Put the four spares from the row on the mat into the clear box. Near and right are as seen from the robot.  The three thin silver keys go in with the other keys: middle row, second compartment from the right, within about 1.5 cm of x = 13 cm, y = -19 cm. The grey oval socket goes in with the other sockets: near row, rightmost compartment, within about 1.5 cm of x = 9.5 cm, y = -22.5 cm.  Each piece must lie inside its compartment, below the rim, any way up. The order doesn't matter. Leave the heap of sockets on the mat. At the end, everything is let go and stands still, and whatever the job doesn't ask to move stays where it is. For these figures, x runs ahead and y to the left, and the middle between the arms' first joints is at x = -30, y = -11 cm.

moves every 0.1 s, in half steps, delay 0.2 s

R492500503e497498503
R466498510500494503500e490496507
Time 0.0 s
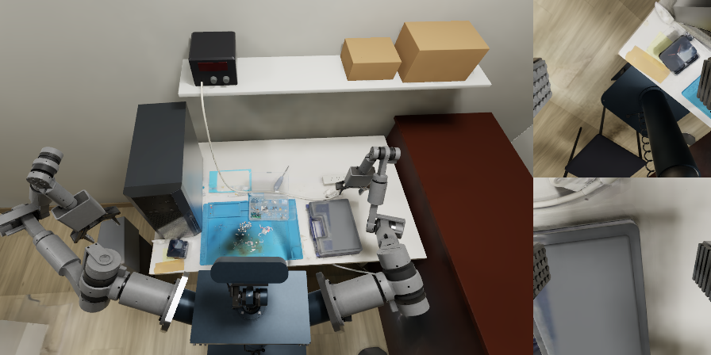C559 R598786402500600504600500499082e609757353 L369733334503600496573501569082e323706341

R437494520503490506500e478490515
R405490528503486508500e467484521
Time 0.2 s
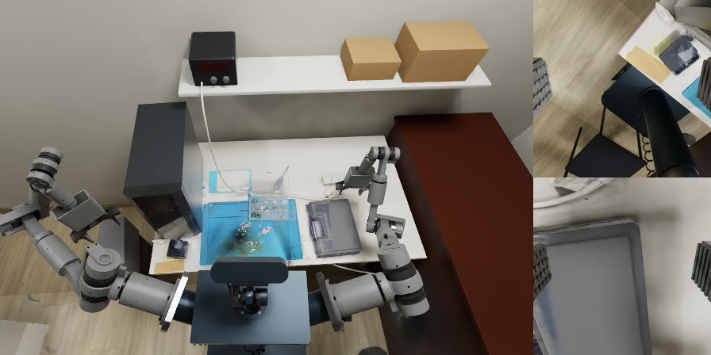C559 R596785403500600504600500500082e608757354 L369733334503600496573501569082e323706341

R374486529503484511500e458478527
R348482525505482513500e450472530
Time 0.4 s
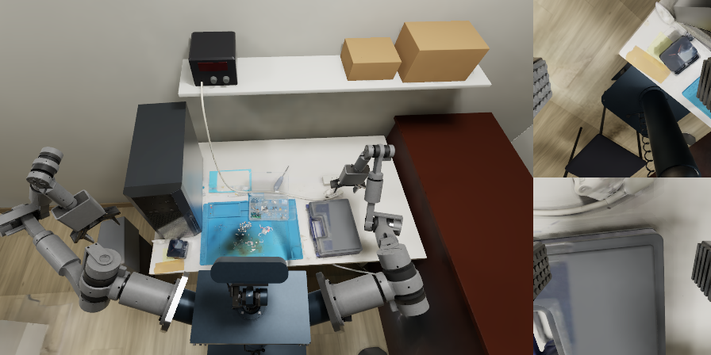C559 R586785407496600505600503504082e605755356 L369733334503600496573501569082e323706341

R326476513505478513500e443466532
R310472498502478513500e437458535
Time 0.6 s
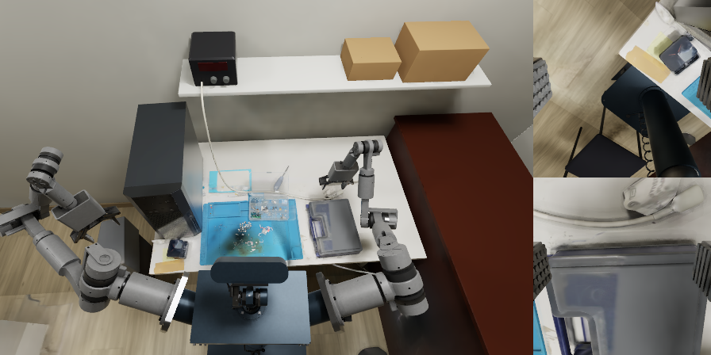C559 R570783410491599507599508510082e600752359 L369733334503600496573501569082e323706341

R301470478499478513500e432450535
R302470457496480510500e429444532
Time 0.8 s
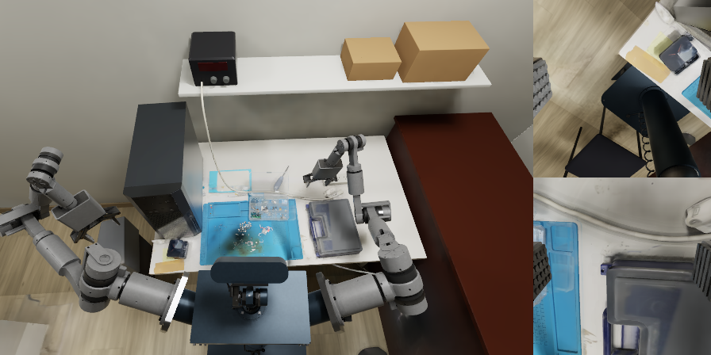C559 R549780410485599507598513517082e593748362 L369733334503600496573501569082e323706341

R308472435493482507500e426438529
R322478415493486504500e427436525
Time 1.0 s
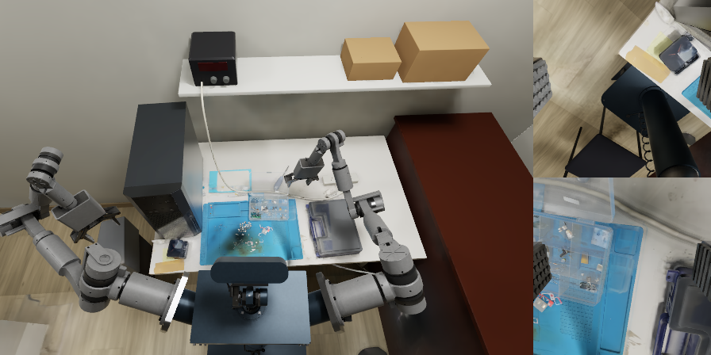C559 R527777406480598505596518523082e586742366 L369733334503600496573501569082e323706341

R343486402492490500500e428432521
R365496395491492495500e428428515
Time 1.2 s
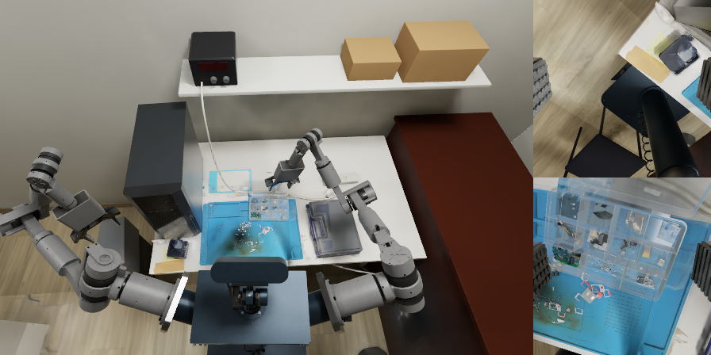C559 R508774397478598501594521527082e578735369 L369733334503600496573501569082e323706341

R391504395493498490500e430424511
R416512402493504488500e435426505
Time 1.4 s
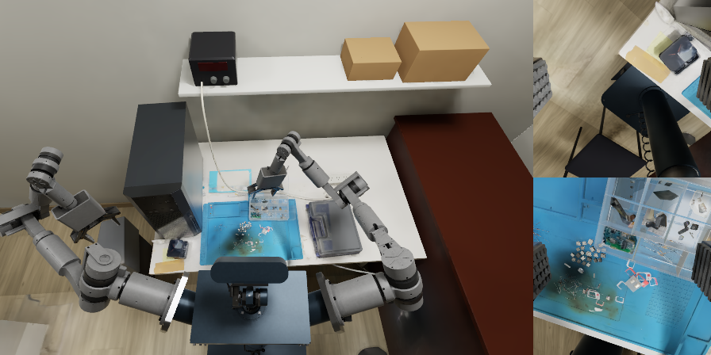C559 R492774386479598497594521528082e570728370 L369733334503600496573501569082e323706341

R439520416495508485500e439428501
R458524431498512484500e445432495
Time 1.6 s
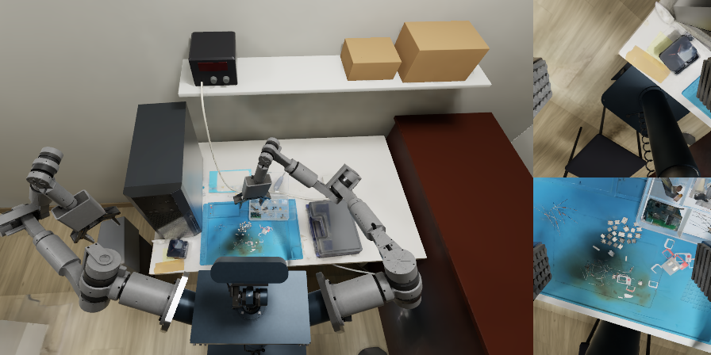C559 R482775375483598494595518525082e563720371 L369733334503600496573501569082e323706341

R473526447501516484500e450436492
R485526464504518484500e454438490
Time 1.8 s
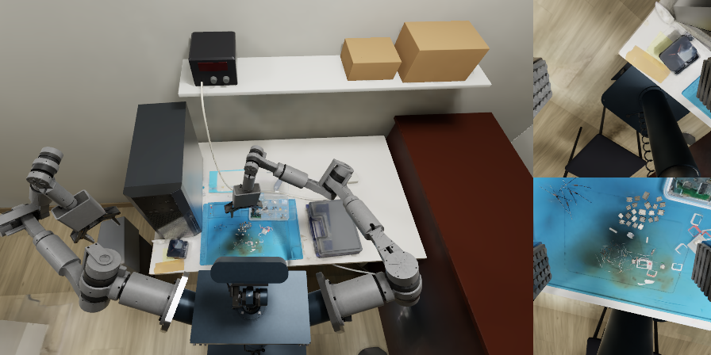C559 R477778367488599493597513519082e557713371 L369733334503600496573501569082e323706341

R492522476505518486500e461444488
R497518489505516489500e467454488
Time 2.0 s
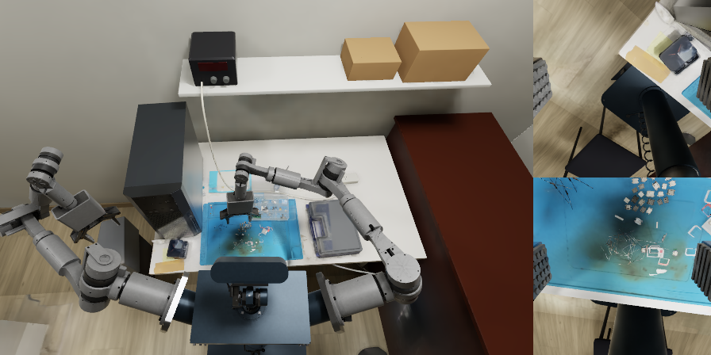C559 R475781363493600495599508512082e553706370 L369733334503600496573501569082e323706341

R498514496505514491500e474464490
R501510501505510494500e483474492
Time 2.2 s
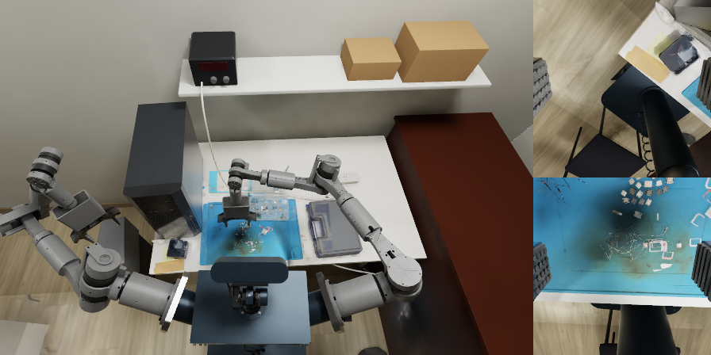C559 R474783361497600497600503505082e549701369 L369733334503600496573501569082e323706341

R501506501504506496500e490484496
Re494494497
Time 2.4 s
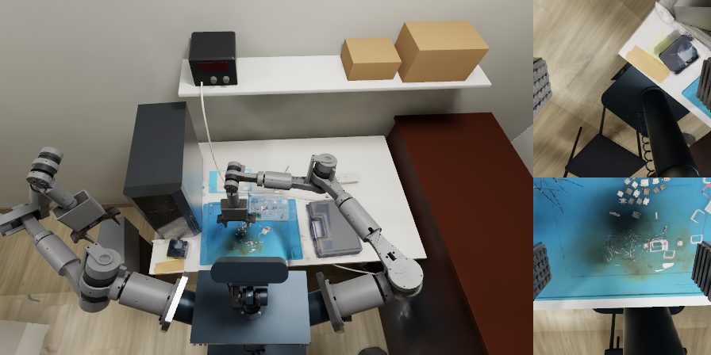C559 R474784361499600499600501501082e547698368 L369733334503600496573501569082e323706341

hold
hold
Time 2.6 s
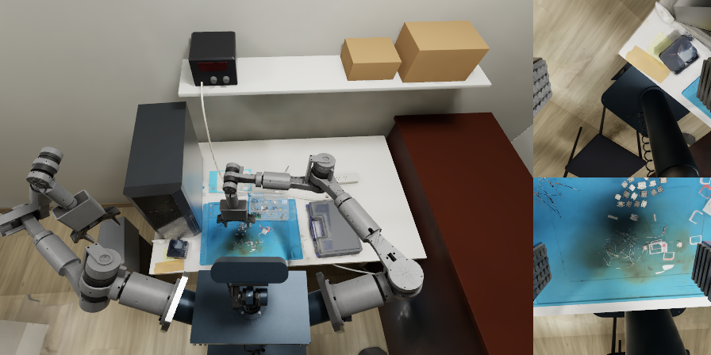C559 R474784361500600500600500500082e546697367 L369733334503600496573501569082e323706341

hold
hold
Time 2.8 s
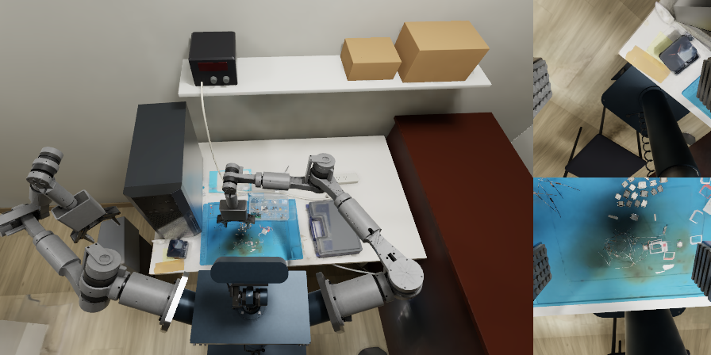C559 R474784361500600500600500500082e546698367 L369733334503600496573501569082e323706341

R509548503500510500500e509524503
R521632504500528500500e518570501
R530644498499528499500e520578499
R518570492499512499500e511538500
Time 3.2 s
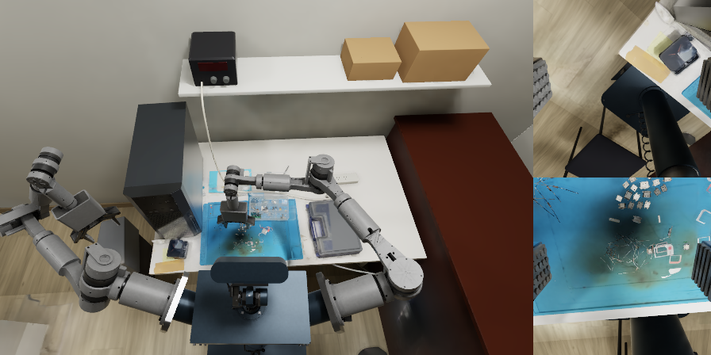C559 R475797362499600501599501489082e548704367 L369733334503600496573501569082e323706341

R504514496
hold
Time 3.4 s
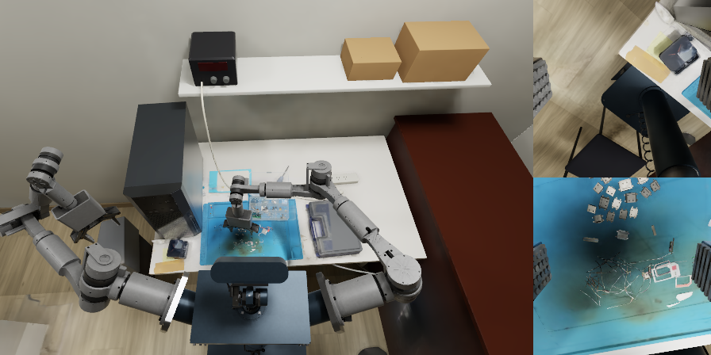C559 R478806362500600500599500483082e549709367 L369733334503600496573501569082e323706341

hold
hold
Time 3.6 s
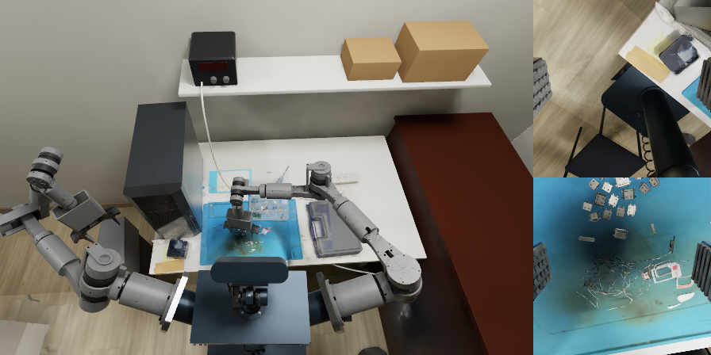C559 R478806362500600500599500483082e549709367 L369733334503600496573501569082e323706341

R501506499500500500460
R503514500500500500460
R501514501500500500460
R500512500500500500466
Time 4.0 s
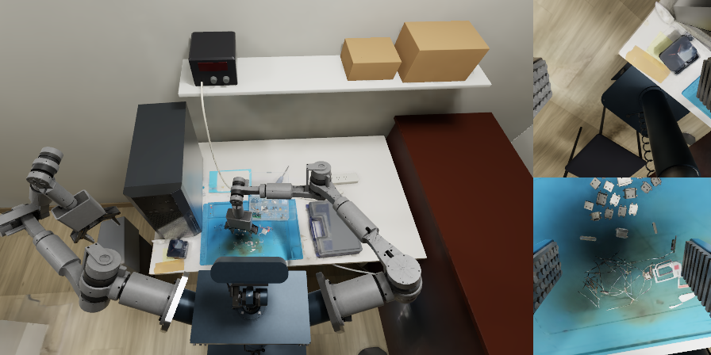C559 R478807361500600500599500483052e549710367 L369733334503600496573501569082e323706341

R501512499500500500486
R501510499
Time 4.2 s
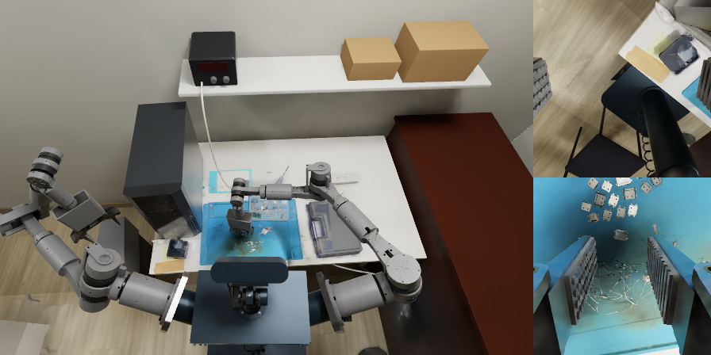C559 R478808362500600500599500483021e549710367 L369733334503600496573501569082e323706341

R500510500
R500508500
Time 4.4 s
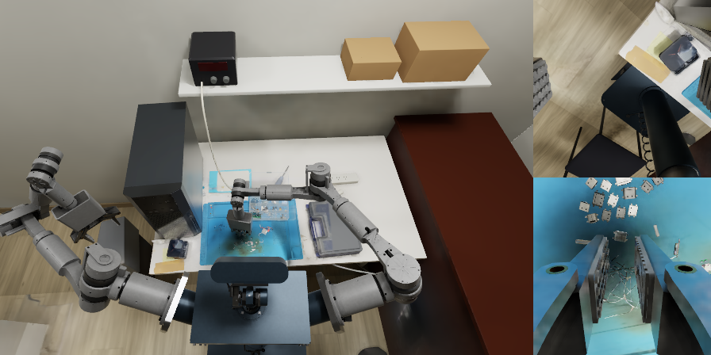C559 R478810361500600500599500483016e549711367 L369733334503600496573501569082e323706341

R501508501
R500506500
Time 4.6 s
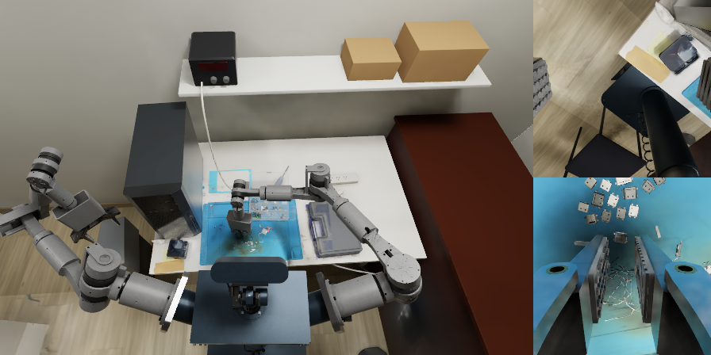C559 R478810362500600500599500483016e549712366 L369733334503600496573501569082e323706341

R501504499
R501504499
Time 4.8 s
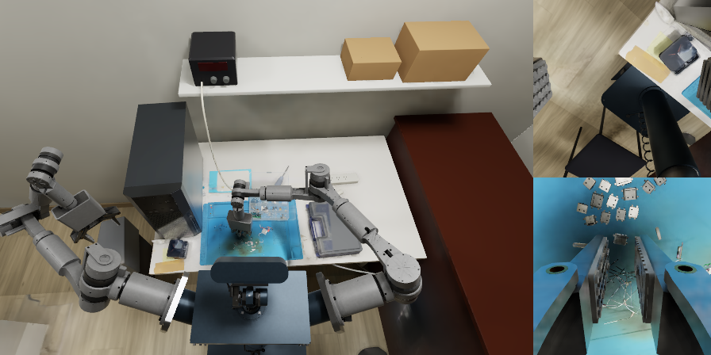C559 R478811362500600500599500483016e549712366 L369733334503600496573501569082e323706341

R500506500
R500506500
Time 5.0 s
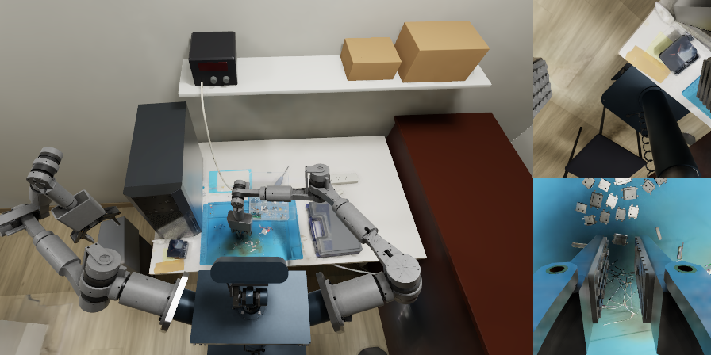C559 R478812362500600500599500483016e549712366 L369733334503600496573501569082e323706341

R500504500
R500504500
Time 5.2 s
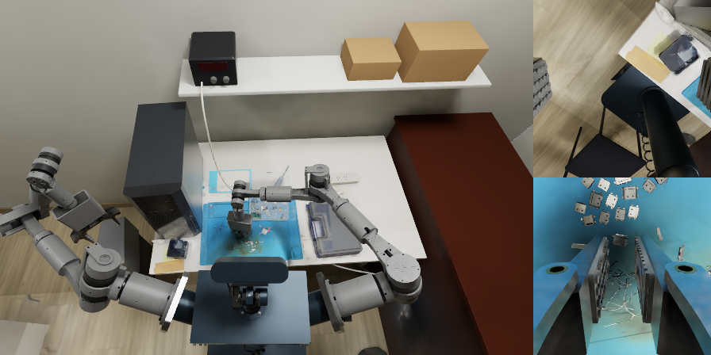C559 R478812361500600500599500483016e549713366 L369733334503600496573501569082e323706341

R500506500
R500504500
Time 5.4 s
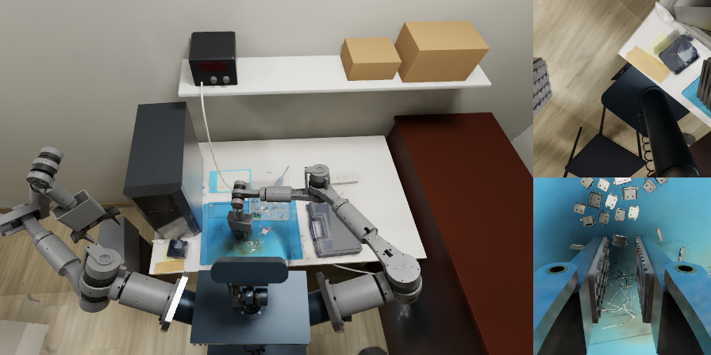C559 R478813362500600500599500483016e549713366 L369733334503600496573501569082e323706341

R500504500
R500504500
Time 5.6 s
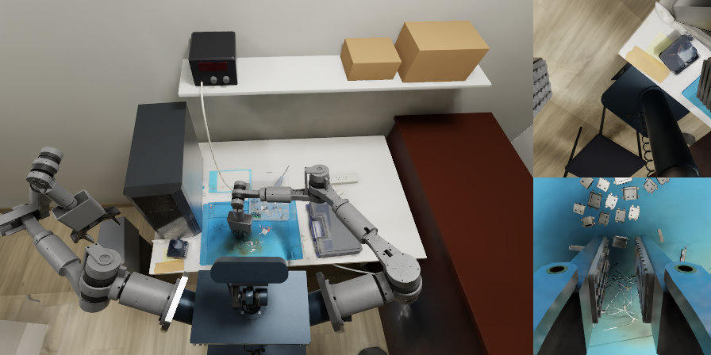C559 R478813362500600500599500483016e549713366 L369733334503600496573501569082e323706341

R500504500
R500506500
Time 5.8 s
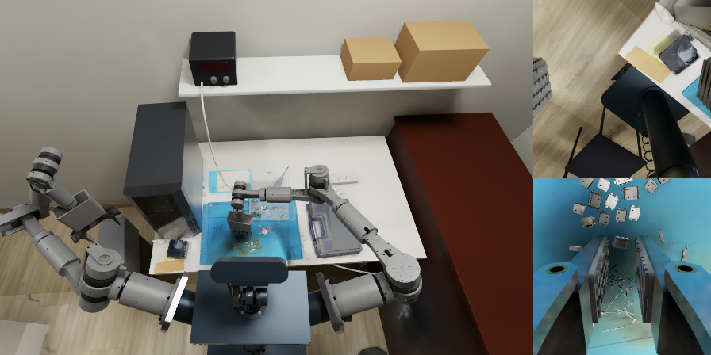C559 R478813362500600500599500483016e549713366 L369733334503600496573501569082e323706341

R501506499
hold
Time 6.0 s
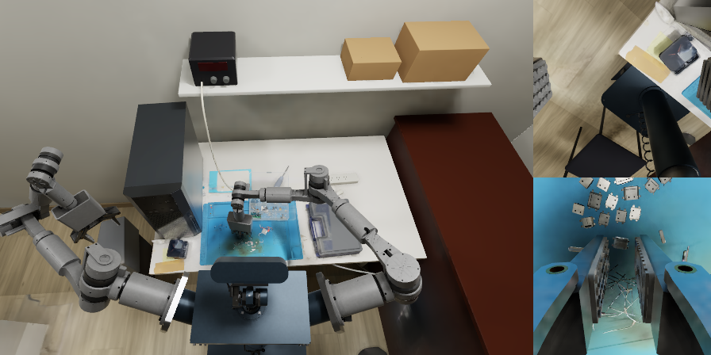C559 R478814362500600500599500483016e549713366 L369733334503600496573501569082e323706341

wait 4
R500502500500500500495
R500502500500500500495
R500502500500500500495
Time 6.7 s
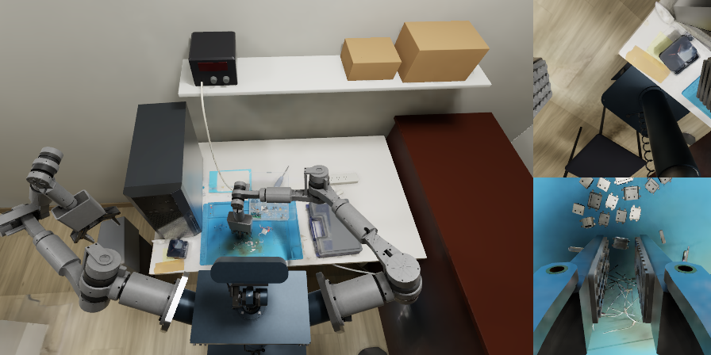C559 R478814362500600500599500483016e549713366 L369733334503600496573501569082e323706341

R503502500500500500495
R503502500499500499495
